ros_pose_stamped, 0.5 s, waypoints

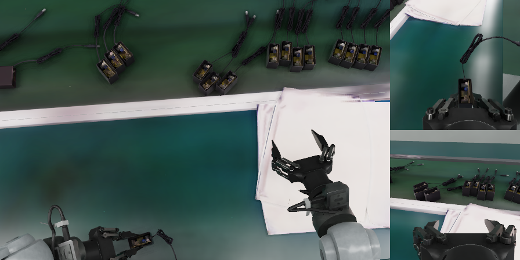R 416 -205 103, 81 15 -57, 18 -98 0, 89. L 223 145 53, 14 -63 -76, -98 -22 0, 26. Camera 166 25 1252, 24 -2 -97, -8 -100 0
right_pose: {position: {x: 0.4163, y: -0.2054, z: 0.1026}, orientation: {x: -0.882, y: -0.081, z: -0.462, w: 0.041}}
right_gripper: {position: 0.0894}
left_pose: {position: {x: 0.2232, y: 0.1449, z: 0.0530}, orientation: {x: 0.731, y: -0.587, z: 0.271, w: 0.216}}
left_gripper: {position: 0.0261}

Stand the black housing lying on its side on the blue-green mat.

left_pose: {position: {x: 0.2097, y: 0.1527, z: 0.0312}, orientation: {x: 0.711, y: -0.614, z: 0.261, w: 0.222}}
left_gripper: {position: 0.0000}
